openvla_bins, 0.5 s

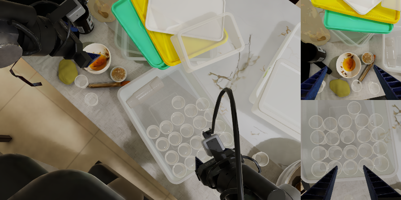R 162 156 719, -23 -22 95, 88 -46 11, 59. L -179 -163 698, 44 -17 88, 64 75 -18, 103. Camera 821, 0 -23 -97

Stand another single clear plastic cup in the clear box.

147 167 120 131 128 135 147 128 128 128 128 128 128 255
